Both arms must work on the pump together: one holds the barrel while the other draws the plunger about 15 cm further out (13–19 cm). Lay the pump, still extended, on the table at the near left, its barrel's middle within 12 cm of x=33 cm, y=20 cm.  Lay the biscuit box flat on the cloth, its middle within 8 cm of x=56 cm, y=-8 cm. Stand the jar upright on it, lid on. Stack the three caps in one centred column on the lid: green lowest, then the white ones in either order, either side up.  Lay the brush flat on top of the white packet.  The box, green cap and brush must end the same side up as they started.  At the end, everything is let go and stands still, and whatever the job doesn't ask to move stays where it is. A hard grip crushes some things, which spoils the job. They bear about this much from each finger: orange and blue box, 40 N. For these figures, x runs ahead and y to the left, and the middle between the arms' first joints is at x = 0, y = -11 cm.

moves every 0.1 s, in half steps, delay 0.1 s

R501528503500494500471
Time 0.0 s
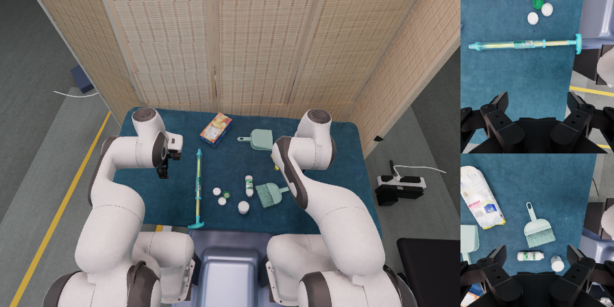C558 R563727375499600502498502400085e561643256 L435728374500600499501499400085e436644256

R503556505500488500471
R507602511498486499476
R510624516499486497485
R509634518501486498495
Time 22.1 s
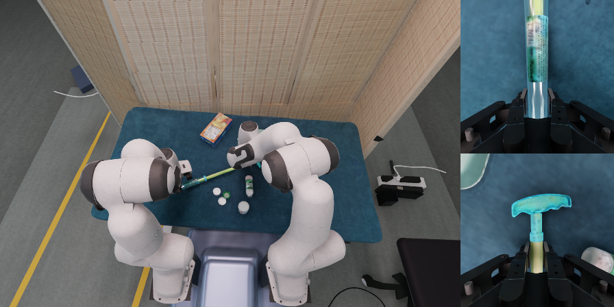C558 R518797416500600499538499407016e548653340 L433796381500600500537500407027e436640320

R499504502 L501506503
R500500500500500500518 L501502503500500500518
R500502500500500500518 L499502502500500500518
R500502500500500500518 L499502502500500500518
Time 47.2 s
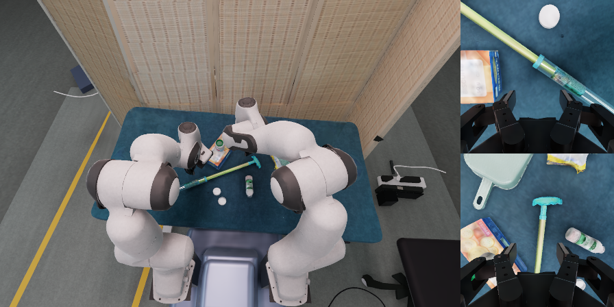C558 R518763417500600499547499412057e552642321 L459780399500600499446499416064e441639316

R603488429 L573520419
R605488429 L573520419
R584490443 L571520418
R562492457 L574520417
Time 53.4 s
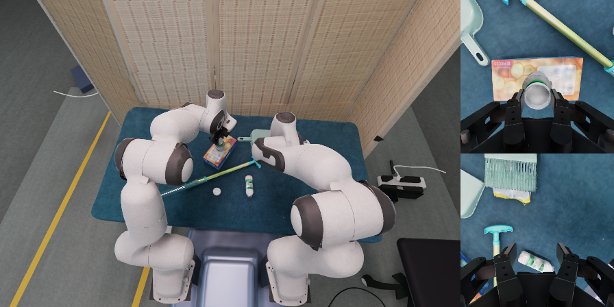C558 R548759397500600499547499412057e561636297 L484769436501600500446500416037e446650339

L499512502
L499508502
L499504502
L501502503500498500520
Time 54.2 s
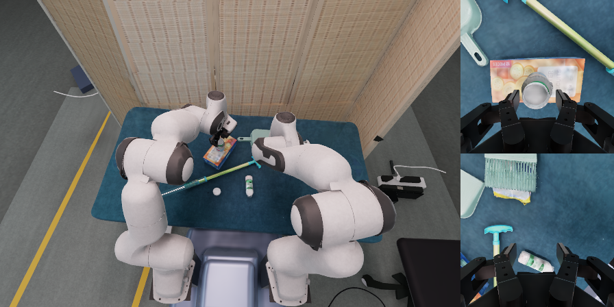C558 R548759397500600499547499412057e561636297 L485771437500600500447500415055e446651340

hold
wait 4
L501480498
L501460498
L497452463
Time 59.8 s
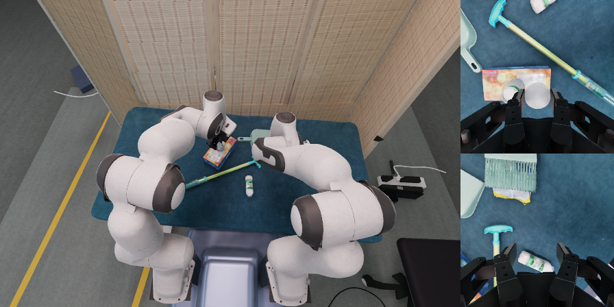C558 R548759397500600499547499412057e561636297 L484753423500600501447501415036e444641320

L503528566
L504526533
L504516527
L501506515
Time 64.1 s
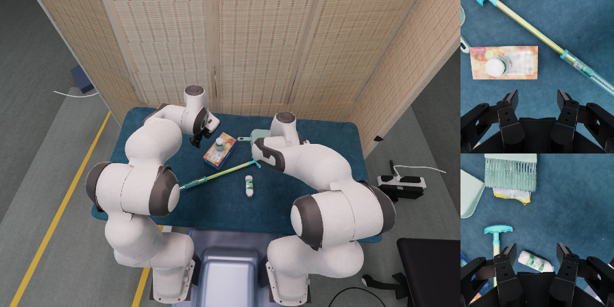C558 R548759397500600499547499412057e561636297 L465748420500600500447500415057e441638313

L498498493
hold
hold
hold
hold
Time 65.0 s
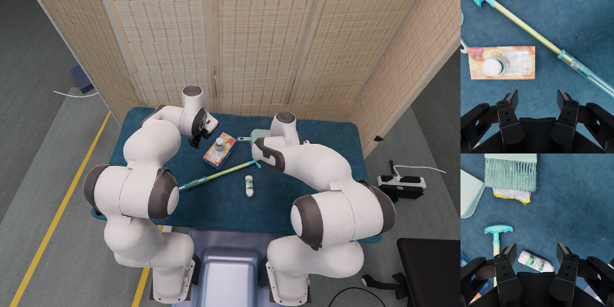C558 R548759397500600499547499412057e561636297 L465747419500600500447500415057e441638311

hold
hold
hold
hold
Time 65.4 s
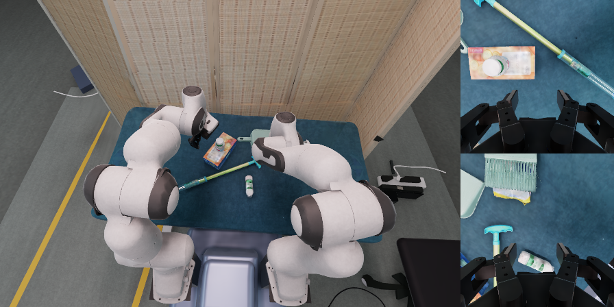C558 R548759397500600499547499412057e561636297 L465747419500600500447500415057e441638311

done
